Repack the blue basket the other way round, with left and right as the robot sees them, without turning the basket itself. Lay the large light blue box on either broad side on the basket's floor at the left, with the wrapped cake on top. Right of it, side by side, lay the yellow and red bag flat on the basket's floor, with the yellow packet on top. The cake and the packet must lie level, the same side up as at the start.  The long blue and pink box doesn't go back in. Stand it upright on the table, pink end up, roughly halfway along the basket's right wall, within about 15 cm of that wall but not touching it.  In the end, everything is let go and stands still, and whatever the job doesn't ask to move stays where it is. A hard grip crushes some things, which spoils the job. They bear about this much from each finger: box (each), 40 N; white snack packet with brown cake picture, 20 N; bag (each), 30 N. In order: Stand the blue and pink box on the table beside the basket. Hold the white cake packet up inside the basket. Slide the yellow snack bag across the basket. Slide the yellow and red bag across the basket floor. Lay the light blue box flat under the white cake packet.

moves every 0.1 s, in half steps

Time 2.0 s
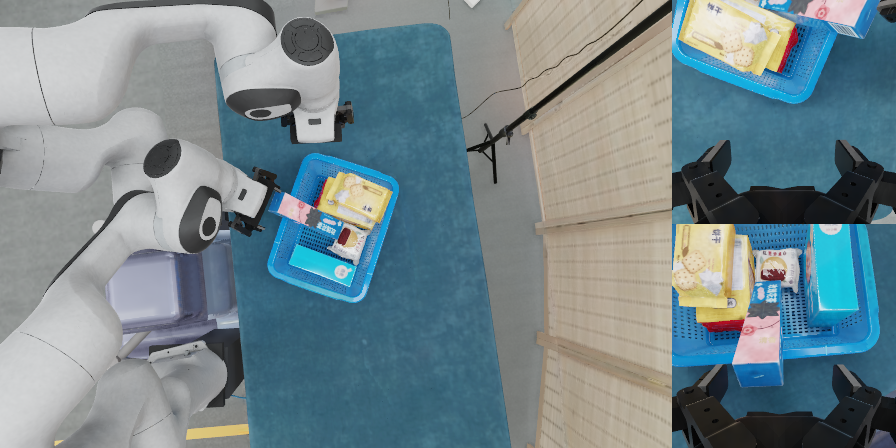C585 R460727281533593488462502408085e402617186 L488709322500600499400500495085e374619296

R509518550496494507500
R513510524
R512504512
R508502507
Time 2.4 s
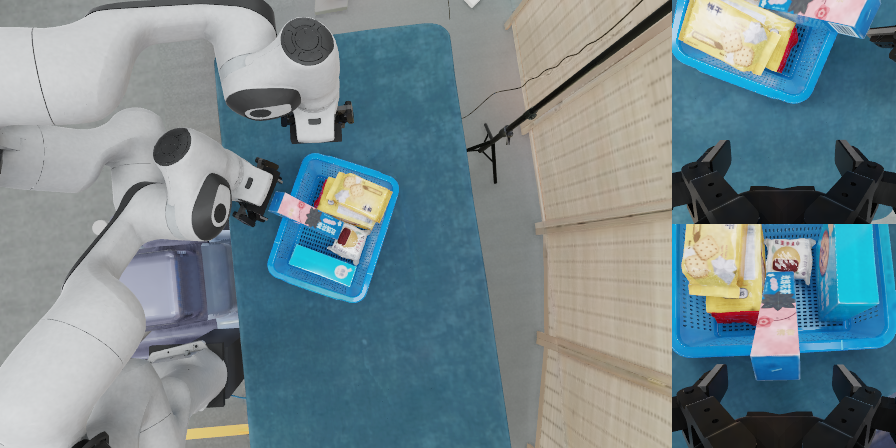C585 R461729285531594489464501407085e409618189 L488709322500600499400500495085e374619296

R504500505
R504500505
R504502505
R504504505
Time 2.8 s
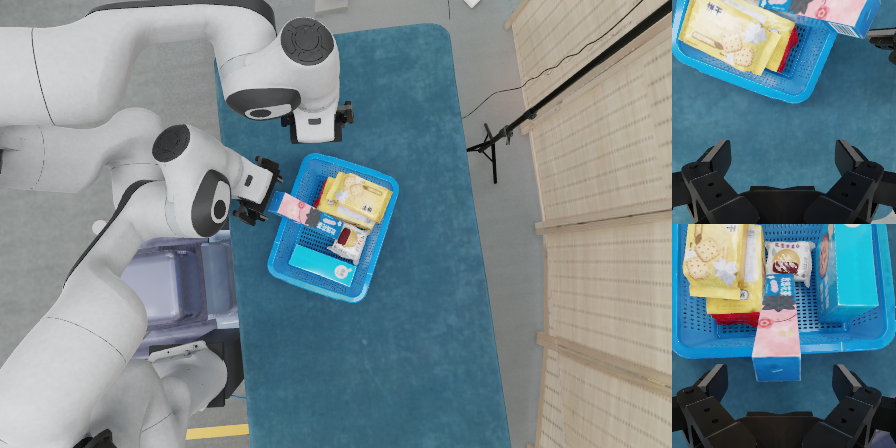C585 R461728285532594487464500407085e410618190 L488709322500600499400500495085e374619296

R502504504
hold
hold
hold
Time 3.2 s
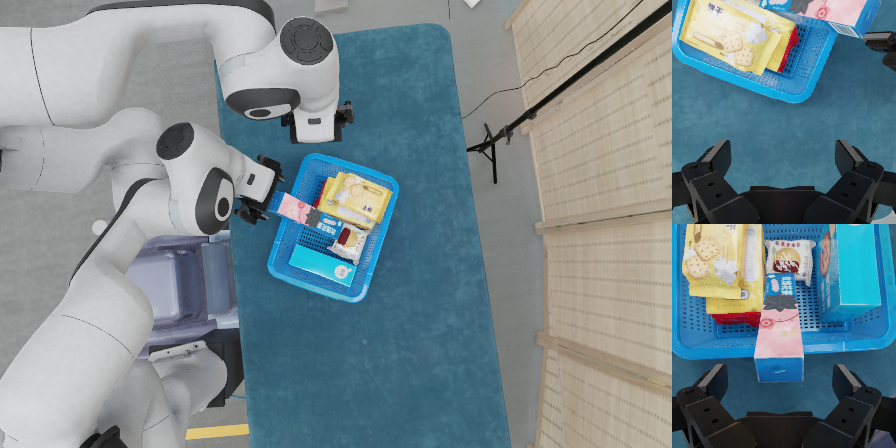C585 R461729286531594487463499407085e412618191 L488709322501600499400501495085e374619296

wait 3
R500498496
R500498496
R500498496
R500498496
R500498496
R500498496
R500498496
hold
hold
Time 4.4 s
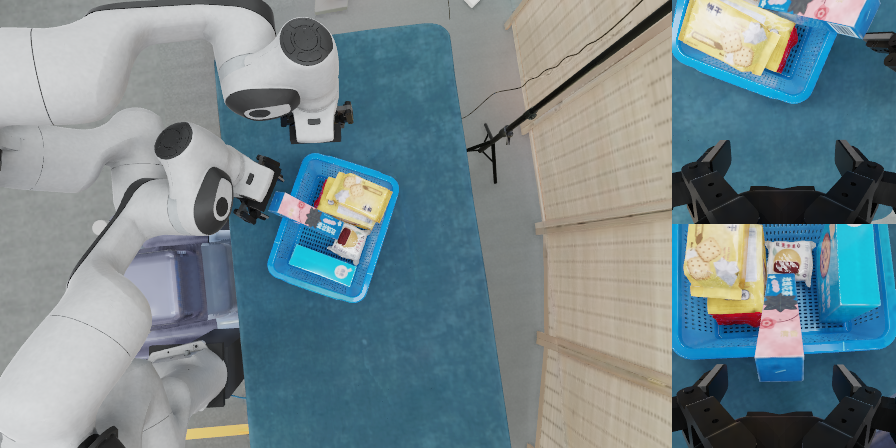C585 R461728286531594487463499407085e411618190 L488709322500600499400500495085e374619296

hold
R499502497
hold
hold
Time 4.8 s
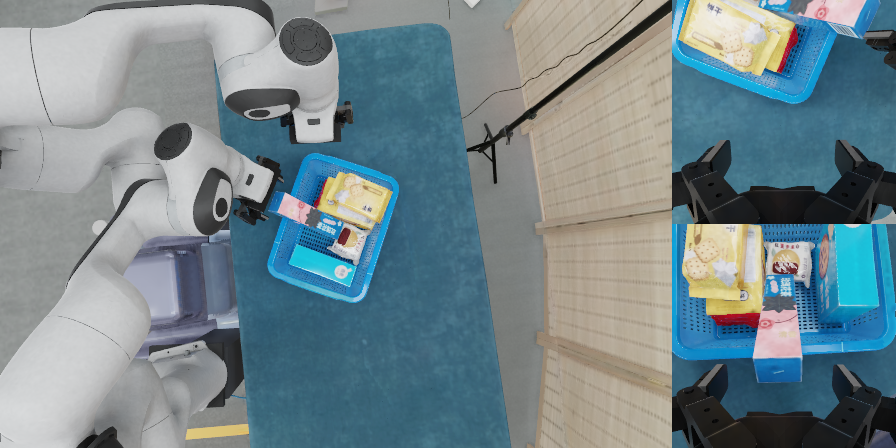C585 R461729285532594487463499407085e411618190 L488709322501600499400500495085e374620296

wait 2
R513546498500500500490
R526590495502502501490
R534616495502502501493
R533628499
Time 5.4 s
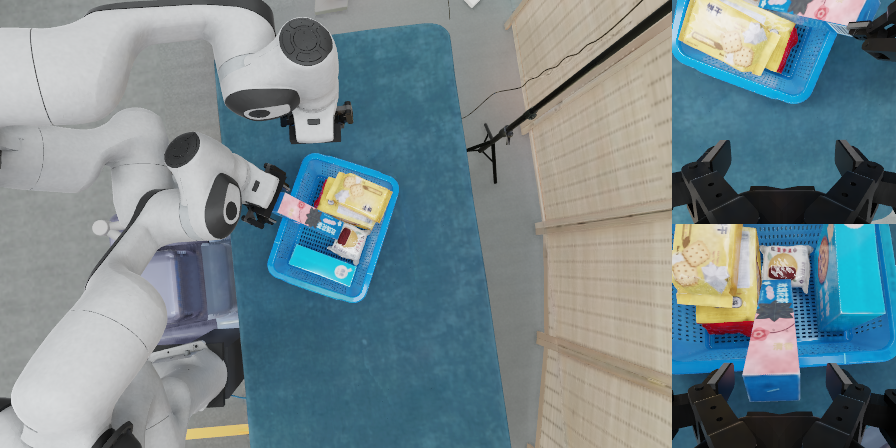C585 R465737282534593485463499407075e416619192 L488709322501600499400500495085e374620296

R525608506503500507500
R518584513506500506500
R507550519505500503500
R501528522
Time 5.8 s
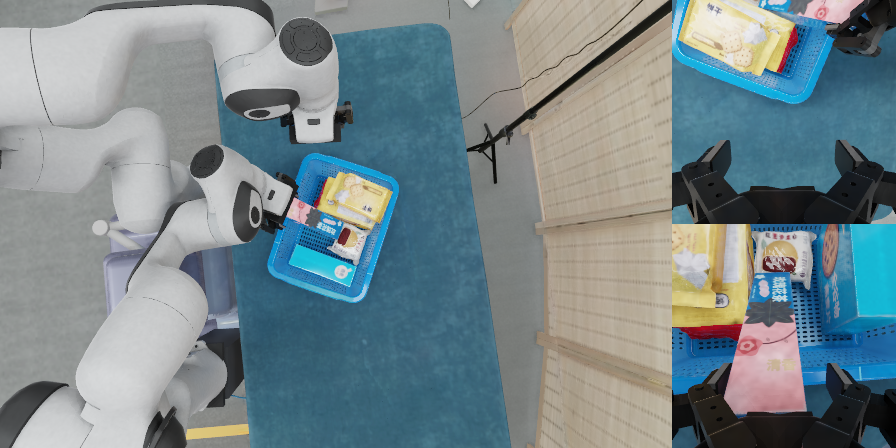C585 R468748281531594485462497407075e426622195 L488709322501600499400500495085e374620296

R498512522
R500506523
R500506523
R501506522
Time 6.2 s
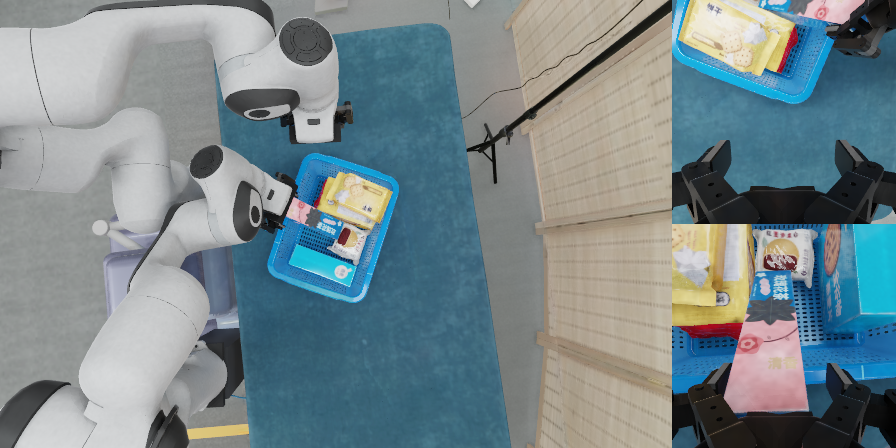C585 R468749281532594485462498407075e426622195 L488709322501600499400500495085e374620296

R500508519504500500471
R501508514503500502471
R501506510501500503474
R501504505501500503483
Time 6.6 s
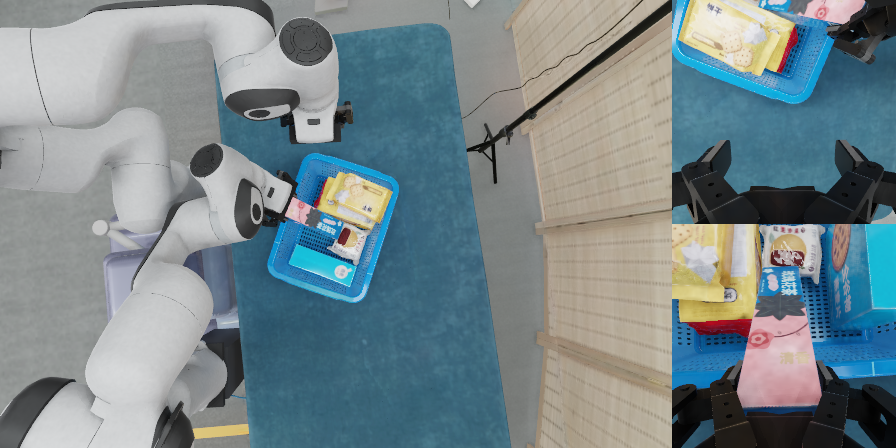C585 R468749284532594487462500407050e428623196 L488709322501600499400500495085e374620296

R502502501500500500492
hold
hold
hold
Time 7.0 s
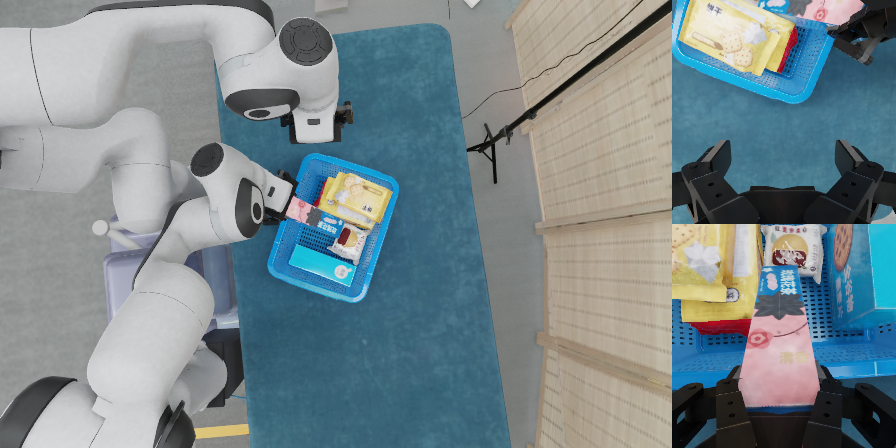C585 R468749284532594487462500407046e428623196 L488709322501600499400500495085e374620296

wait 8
R494454499
R488408500
R488366500501500503500
R491334495501498503500
R501310487501498505500
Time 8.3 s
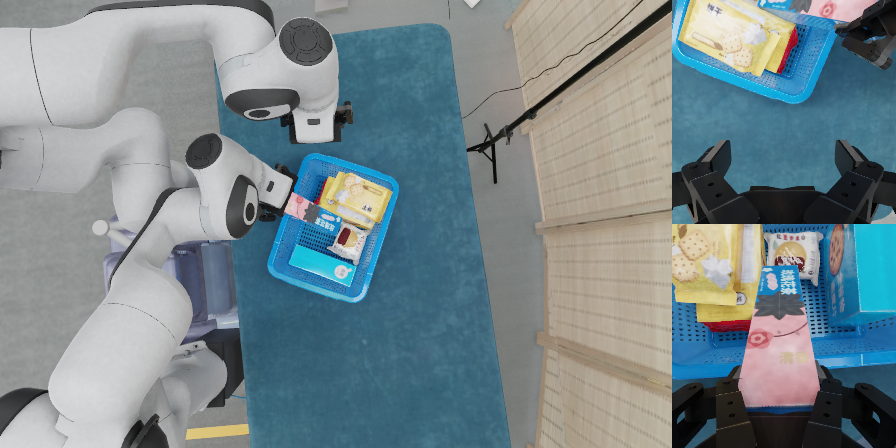C585 R467736285528595488461500408046e419620193 L488709322501600499400500495085e374620296

R506300478504496509500
R511304460505496515500
R512312446507496519500
R508354402512496531500
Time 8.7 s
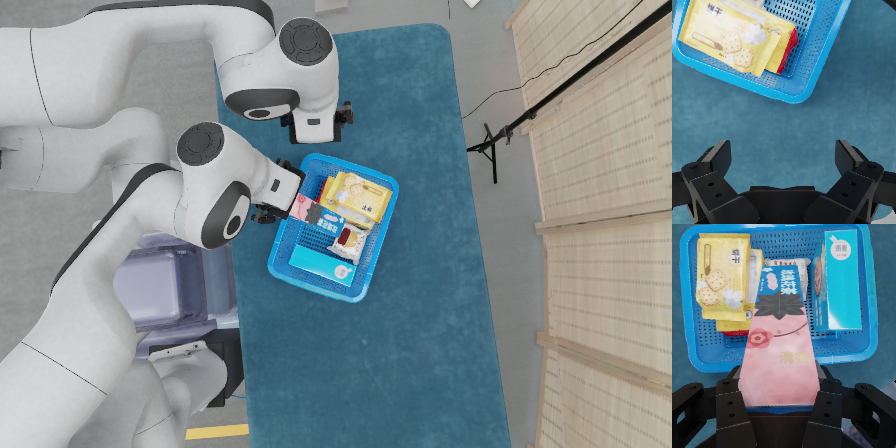C585 R471710281521597491461499408046e403617185 L488709322501600499400500495085e374620296

R501392367516496543500
R494434340520496547500
R489462329523496547500
R481474331524494545500 L516516454498512496500
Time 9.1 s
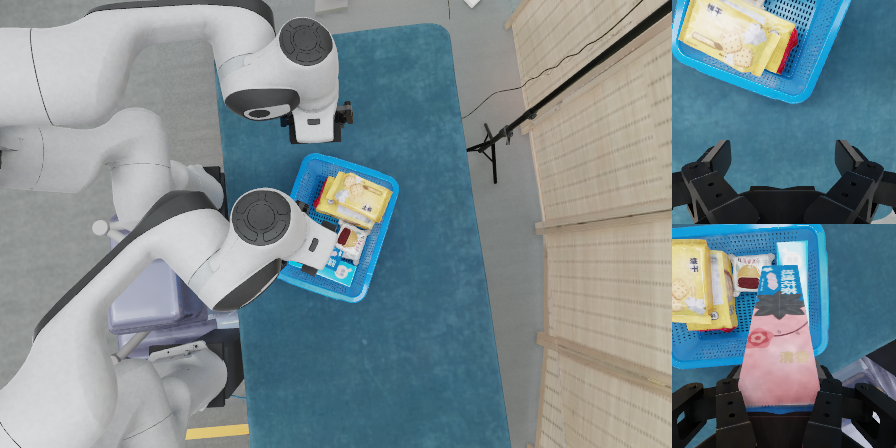C585 R476701257497600497460496408046e394617177 L488709322501600499400501496085e374619296

R474474339525494543500 L533534408495522492500
R471470347527494544500 L550550364493532489500
R474466351530494544500 L558560339492540486500
R478470355532494548500 L559564337489542487500
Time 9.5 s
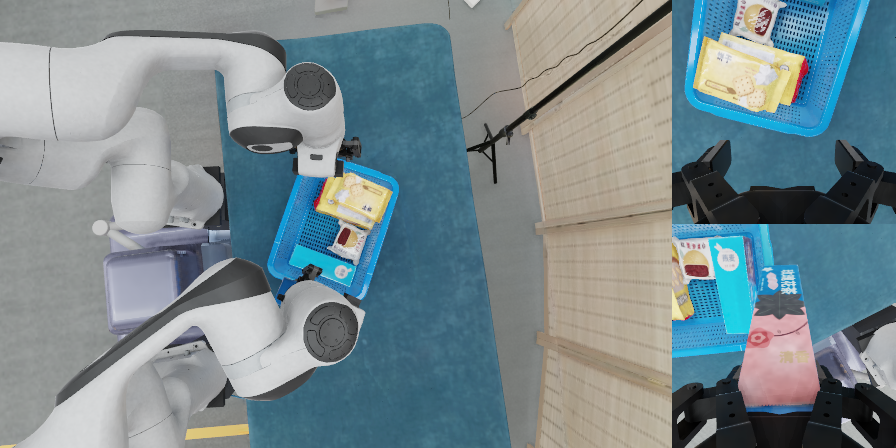C585 R477699230474596505461494408046e391617170 L494715304506600496401506510085e376619297

R481474358534496549500 L559564342489540487500
R479516380529496537500 L559564346489540487500
R480554401525496525500 L560564347491540488500
R476606450518494513500 L557578357491540488500
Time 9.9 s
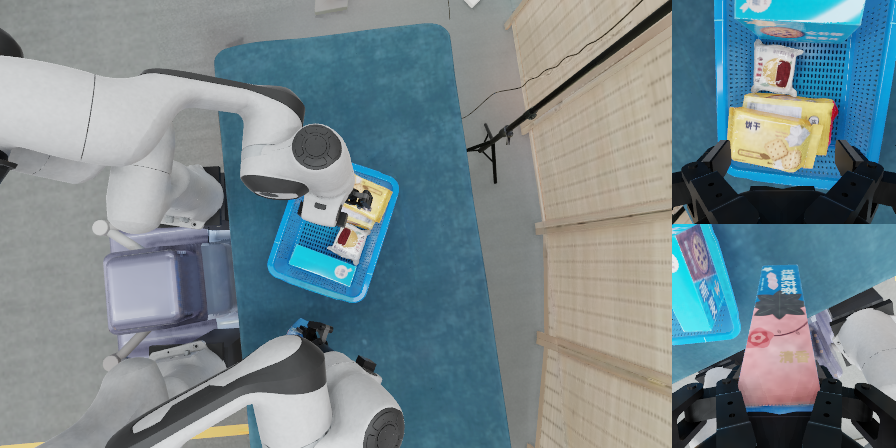C585 R477701209458590514460496409046e393616168 L501722284512599491405514527085e383617298

R472640488513492506500 L552592365490538489500
R478654513510492499500 L535616404494524494500
R482652522508494498500 L521634438497512501500
R487618525509494496500 L509642466
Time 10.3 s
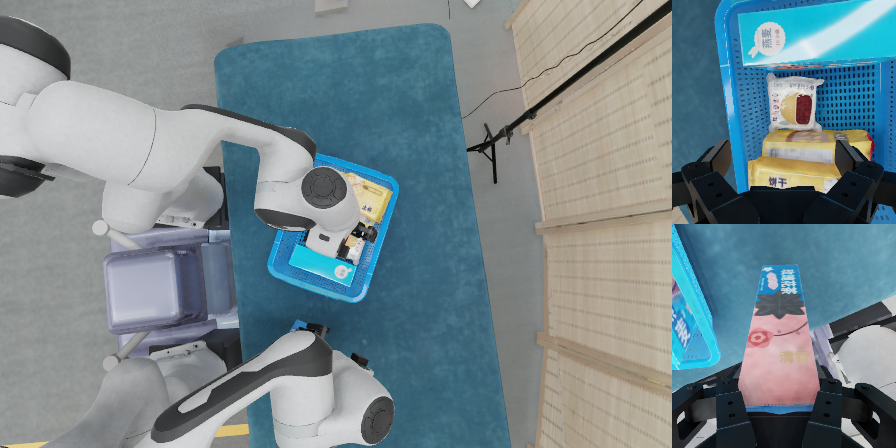C585 R475727204454588514462495408046e401616170 L505738268514598487410518539085e399616296

R493584526509496496500 L505644477
R497550528512498496500 L504614482
R501528529512498496500 L506584483
R501508529513498494500 L509548485
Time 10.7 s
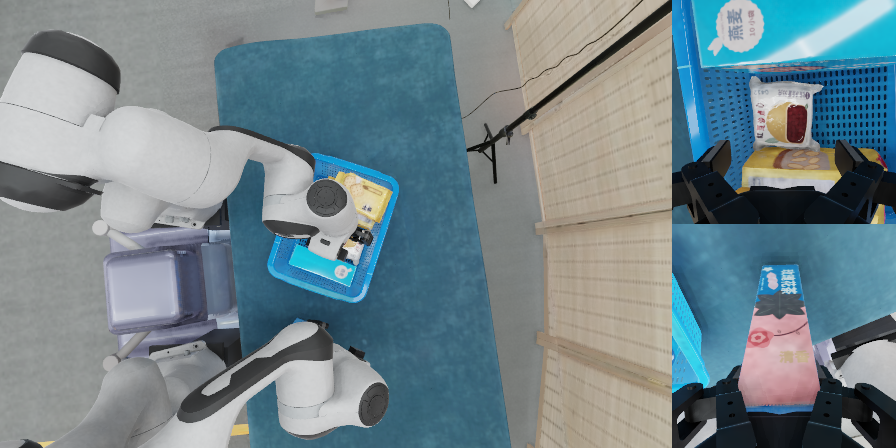C585 R474738204453587513463494407046e407616171 L504755267513598487409517539085e413617292

R500498531513498494500 L511522486
R500490531513500494500 L511508486
R498488529512500496500 L511502486
R497488528512500496500 L511502486
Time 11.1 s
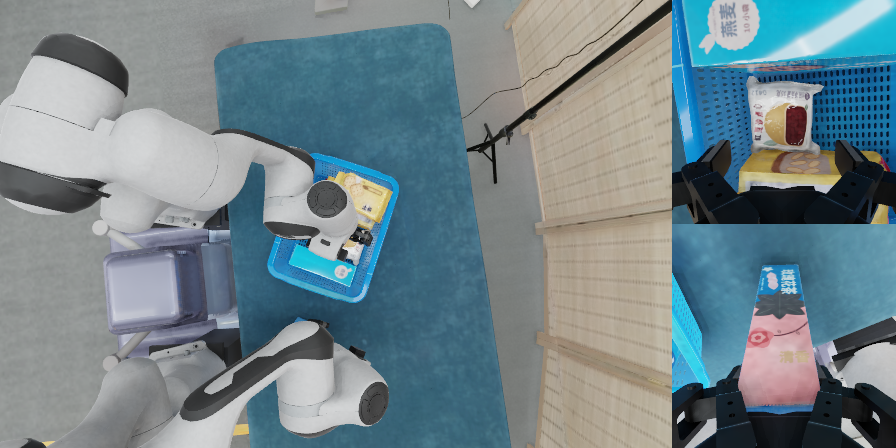C585 R474739205454588514463495407046e408616172 L504756267513598487409517539085e415617292

R497488528512500496500 L511502486
R498488522509500496500 L510504487
R497490512507500497500 L510504492
R497492505 L508504498
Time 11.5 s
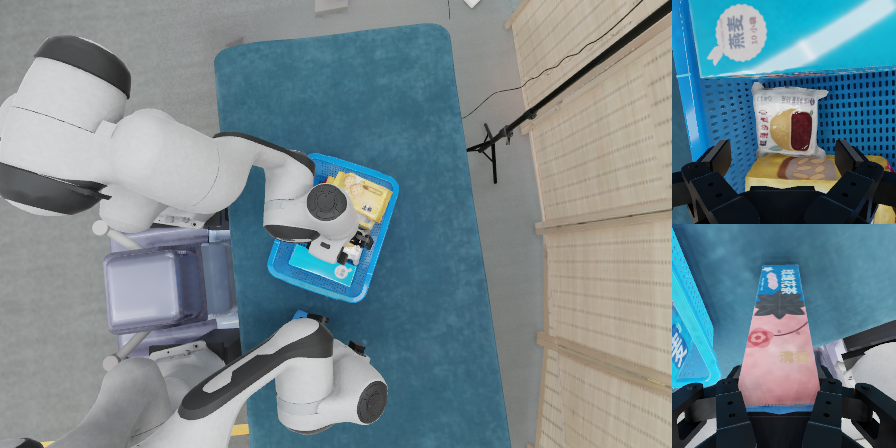C585 R474738208454587517463499407046e407616172 L505756265513598486410518540085e416617291

R498494499 L506504501
R498498496 L502502504
R500500496
hold
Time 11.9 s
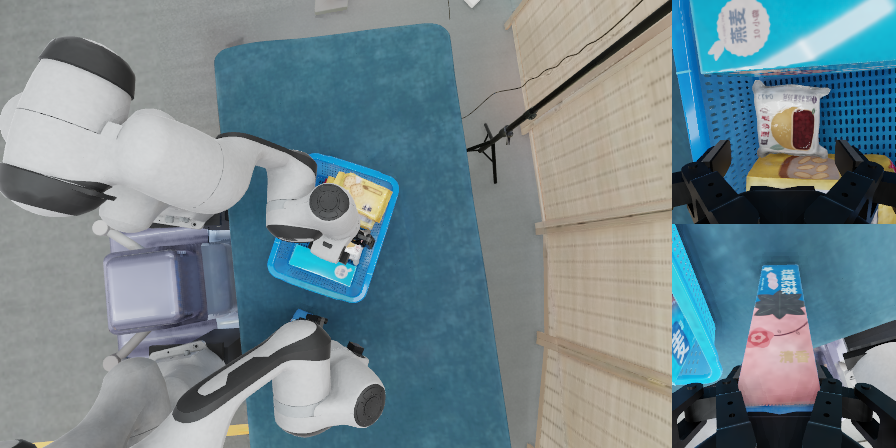C585 R474737208455588518463500407046e406615171 L506757265513598486410518540085e417618291

hold
hold
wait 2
R502508501 L502536492
R502514501 L506576487
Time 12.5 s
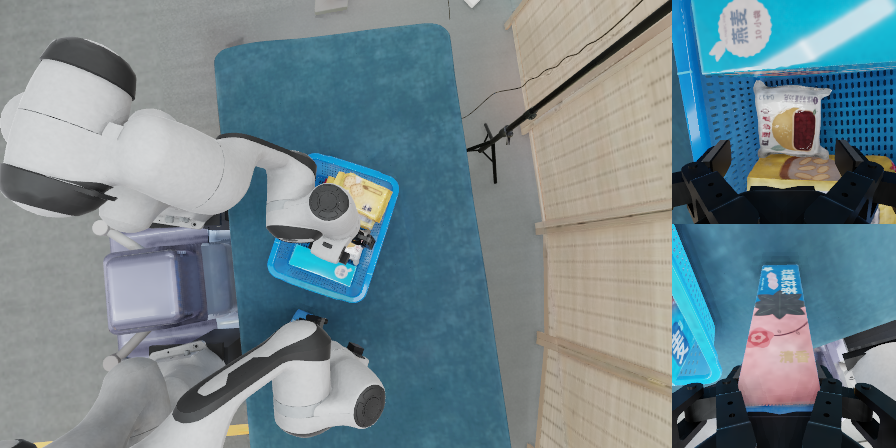C585 R474737208455588518463500407046e406615172 L506758265514598486410519539085e419618290

R500516500 L507600485
R500518500 L507614485
R502514501 L505602489
R502510501 L505586491
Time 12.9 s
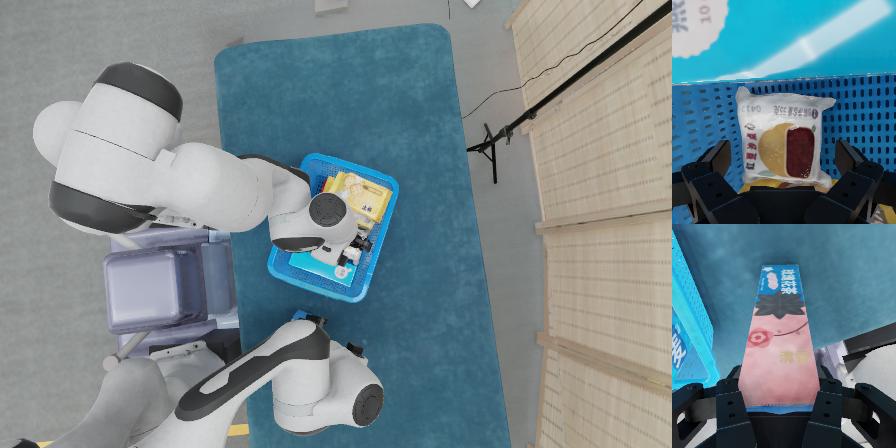C585 R474739208456588518462500407046e406615172 L505772263514598487410518540085e431623285

R503506502500498500531 L504570498
R503504502500498500531 L503562502
R502504501500500500528 L505542503500500507500
R502504501500500500520 L504528500501500510500
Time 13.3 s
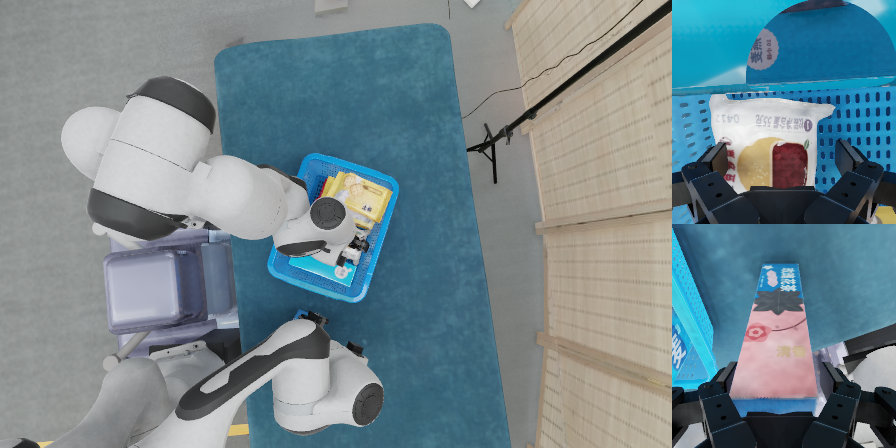C585 R474739208456588518463500407070e406615172 L504780264512598488410516540085e439627284

R502504501500500500511 L508514498501500510500
R502504501 L504506493500502507500
R520464494 L502502492
R540424484 L502502492
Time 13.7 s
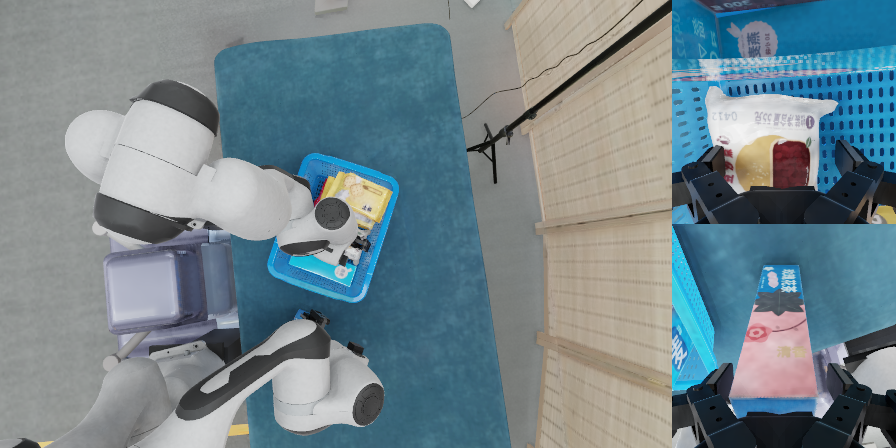C585 R475738208456588518463500407076e406615172 L505781264511599488410515541085e440628283

R546396486499504502500 L494500494502500513500
R543382487499510502500 L488496497503500518500
R524404491493544500484 L484496500505500519500
R505432499486578501484 L484492500504498516500
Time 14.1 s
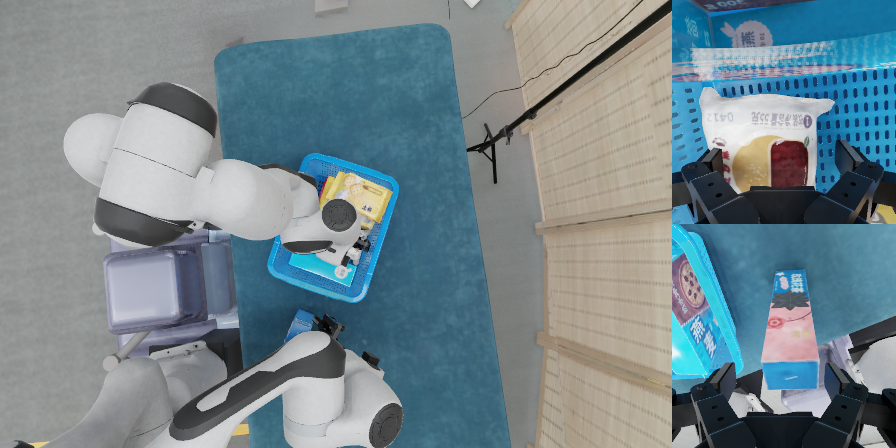C585 R482726208459588523452501412068e403616171 L504781265505599490410509542085e440628282

R489448507486600501487 L486492496502498513500
R478456513487608499500 L487492494501498510500
R475462515487610494500 L489492495500498507500
R471462517487610494500 L489490495500498507500
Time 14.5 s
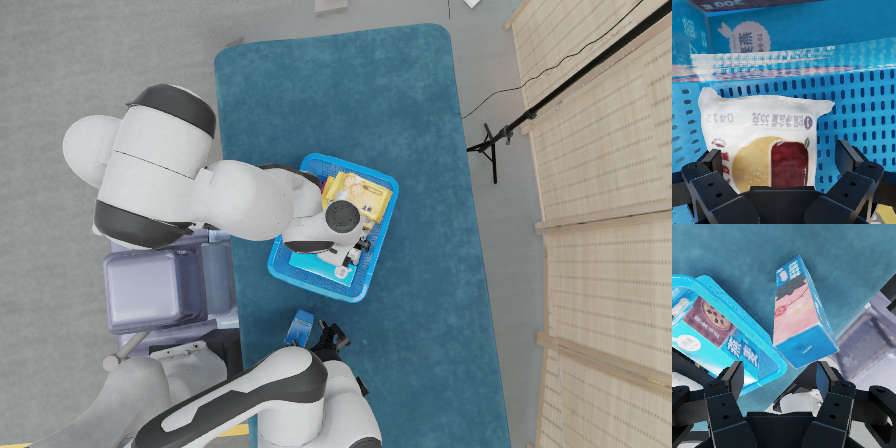C585 R483720211474590535415496448060e390617170 L504782265503599490409507542085e439627281

R470464519486610492500 L490490497500498507481
R470464519486610492500 L492490498500498504481
R472464516486610492500 L494492499501498503485
R473466514486608492500 L496494500499498502493
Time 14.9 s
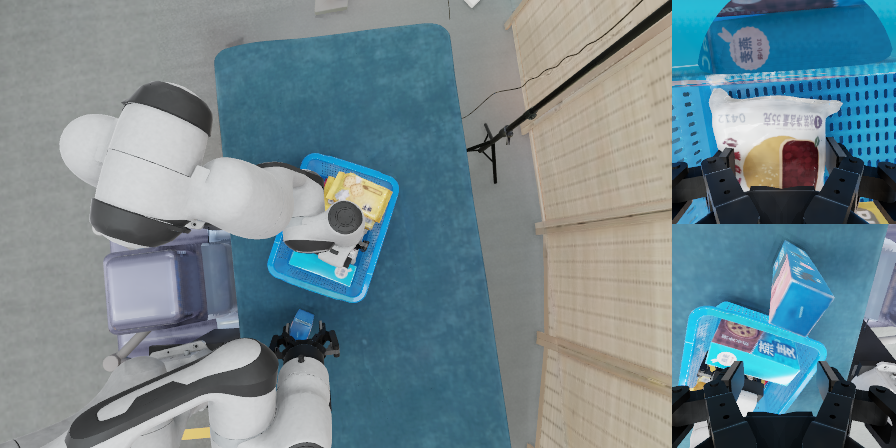C585 R481715216496593537400496499060e371623171 L503780264501600490409505541066e438627282

R476474504491584492500 L496498500
R480482497492560493500
R487490490496536495500 L499466502
R493496489499522497500 L500430504
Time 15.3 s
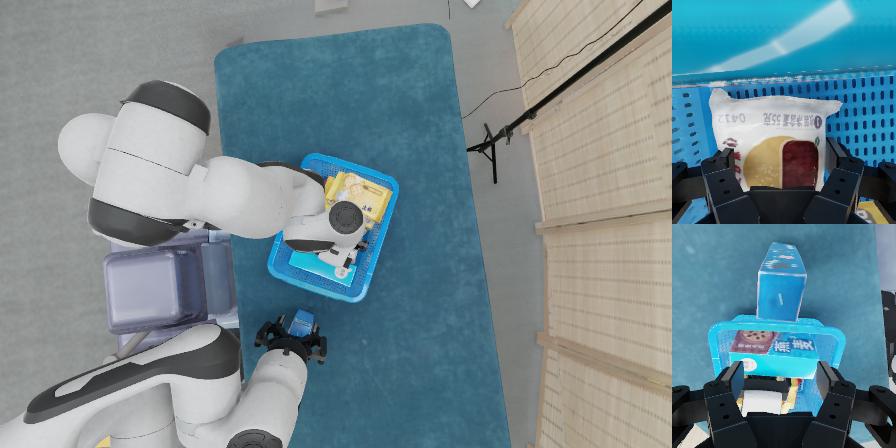C585 R479712217508594533404499527060e358630173 L503779264500600491409504541066e437626282

R496498491501514498500 L500406504
R499500495500510500500 L497392505
R498500496500506500500e487510513 L489376507
R497498498e487510513 L479364511
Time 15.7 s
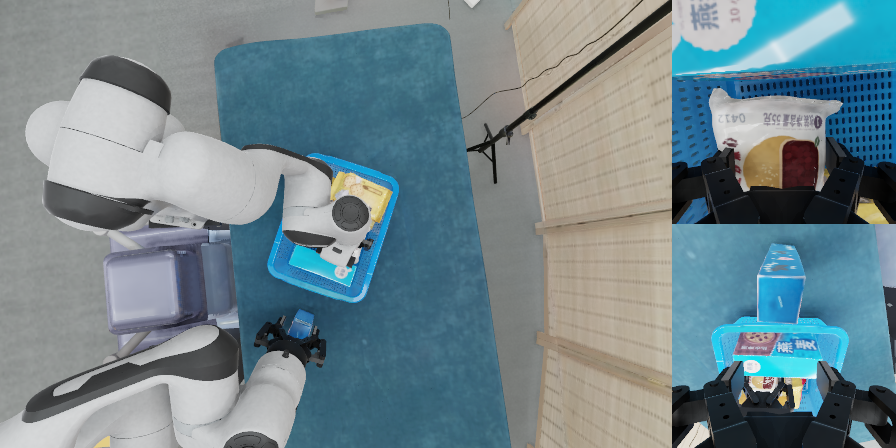C585 R479712217510594533405499530060e357631174 L504764265499600491409503541066e425620288

R497498498 L480356518
R495498497 L479352523
R494498499 L485388521
R495498501 L488424521
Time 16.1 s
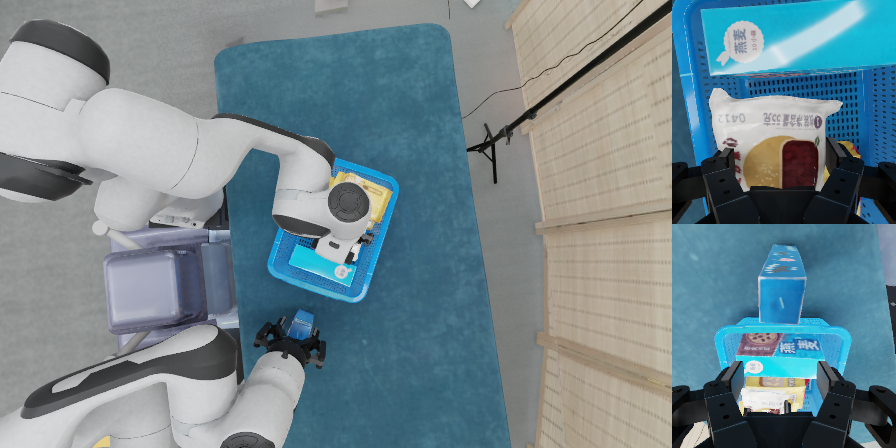C585 R479712216511594532405500531060e356632175 L502746267499600490409504541066e410616295

R495500501 L491466515
R495500501 L493492512
L496506507
L499508506
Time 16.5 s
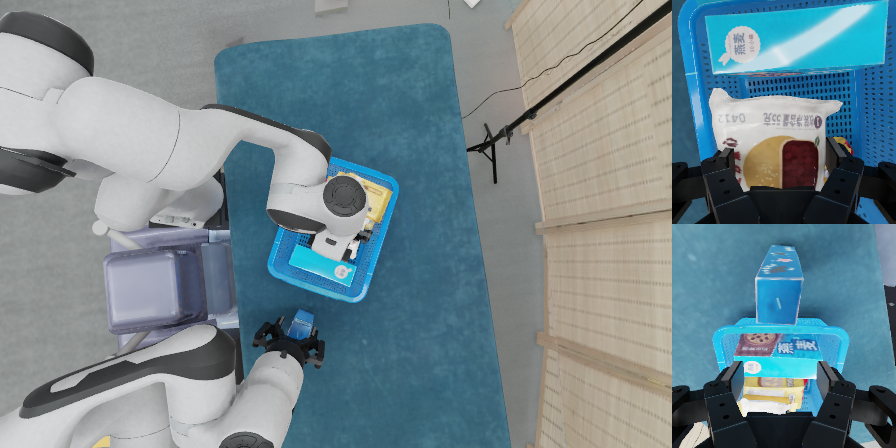C585 R478712216511594533405500531060e355633175 L501741268500599490409504541066e404616298

L501506505
L503504507
L504502505
L505502503
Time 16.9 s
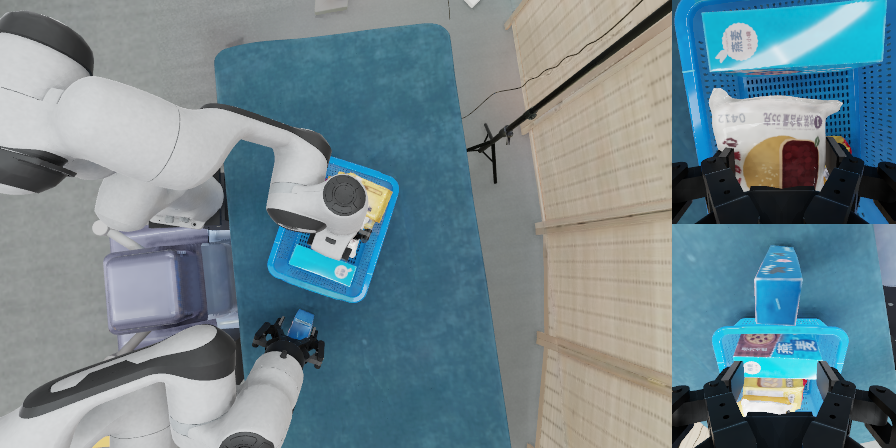C585 R478712216510594533405500531060e355633175 L501741269500599490409504540066e404616298

L504502500
hold
L504502498
hold
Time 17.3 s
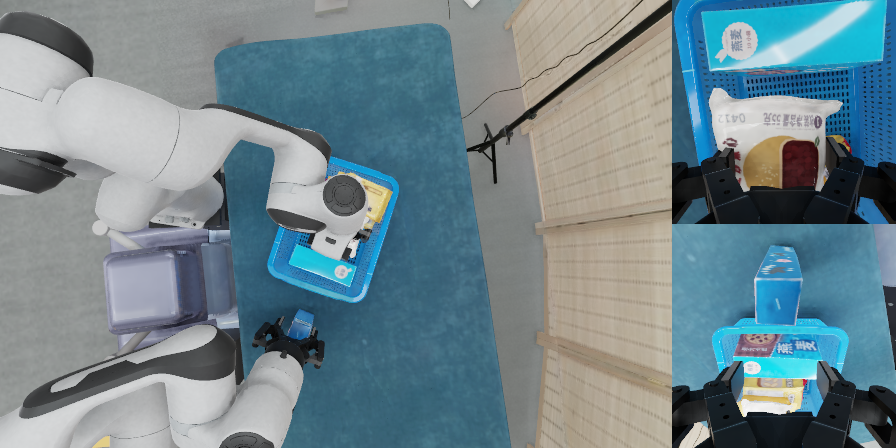C585 R478712216510594533405500531060e355633175 L501741269500600490409504540066e404616297

hold
L504502500
hold
hold
hold
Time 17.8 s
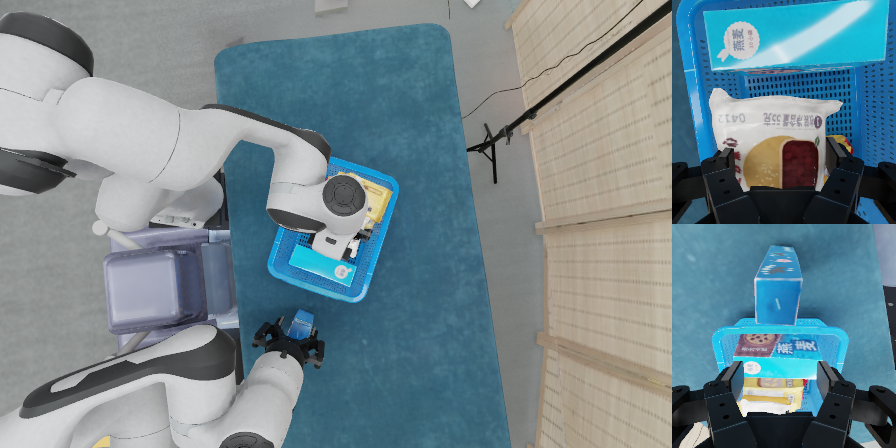C585 R478712216510594533405500531060e355633175 L501741269501600490409504540066e405616297

hold
hold
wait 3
L502498555500498500500
L506496609500494500500
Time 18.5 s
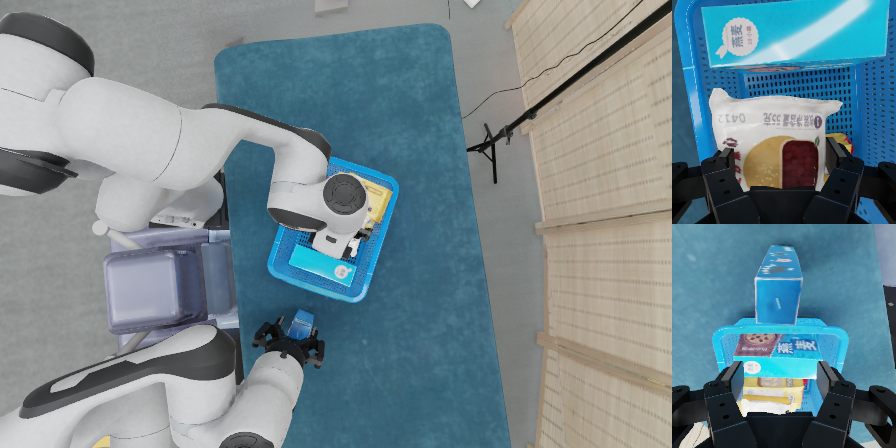C585 R478712216510594533405500531060e356632176 L502742271501600490409504540066e405616298

R524510550 L507494666500490500500
R547522596 L504490697500488500500
R569534640 L499486701500486500500
R582544665 L496482692499488502500
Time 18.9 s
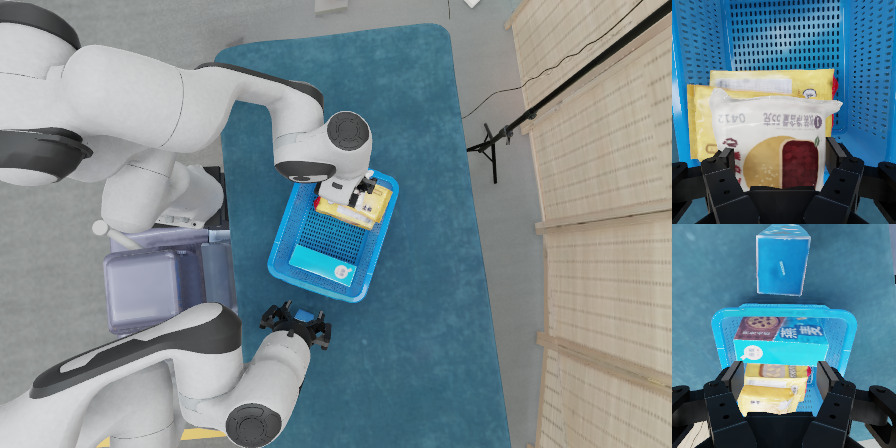C585 R483713228512594532405502531060e363628178 L504742301502600491406505534066e404616301

R586550674 L498480681499488502500
R589550676 L502478674498490503500
R590550674504502505500 L505480676498490503500
R595548670 L510484679499490506500
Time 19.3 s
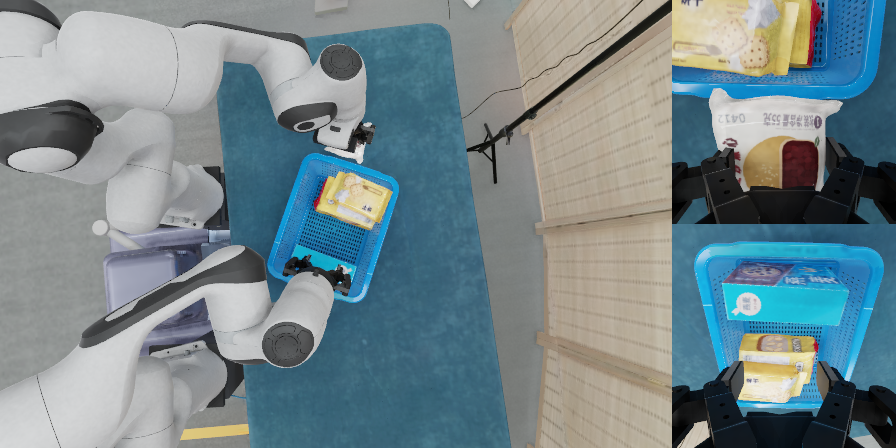C585 R493719252511594532405501531060e387619183 L504740329505599491404508528066e405616304

R596550666 L513488683499488506500
R595550668 L515492683498488508500
R591558670 L521494681496488507500
R586568674506500501500 L524496681496488507500
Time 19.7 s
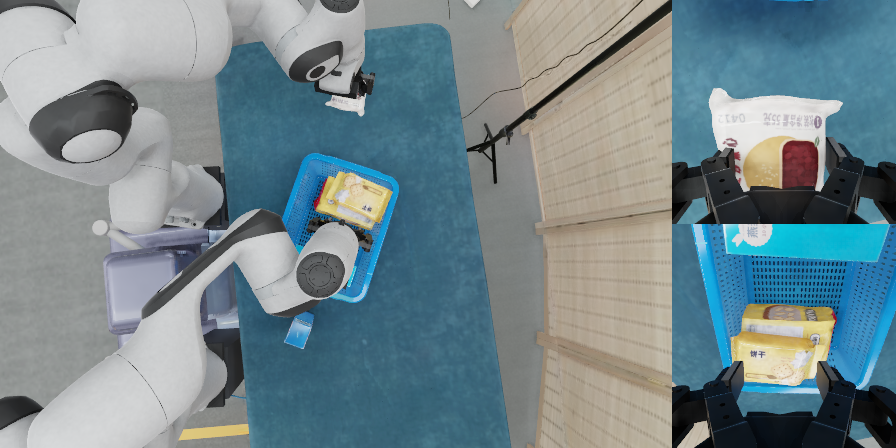C585 R504725273512595528405503532060e415618186 L504738357506600493403507522066e413618307

R578582676510500503500 L524496676496488507500
R570594678511498505500 L525496670496490507500
R562602678509498505500 L524498622496494507500
R558604674505498503500 L523498577494496506500
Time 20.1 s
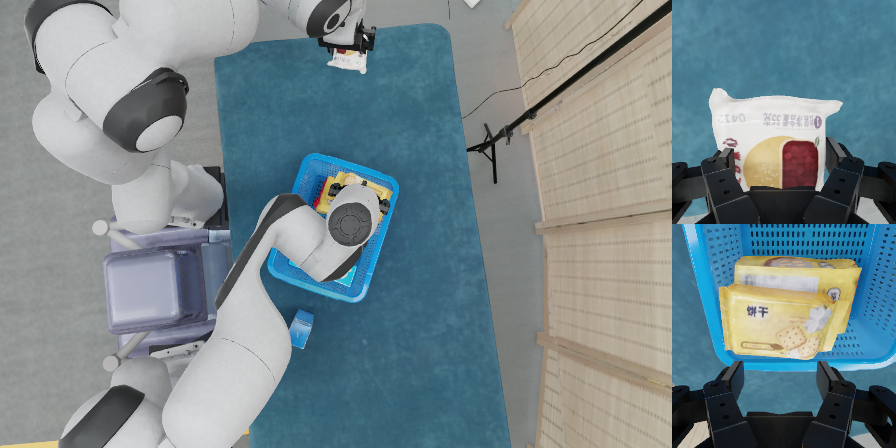C585 R513734291511595531405500532060e442626188 L505738380505600494402506517066e425621310

R546580640 L522498532494498506500
R533556604 L520496505493500503500
R522528565 L518492494493500503500
R514508539 L512490491493500500500
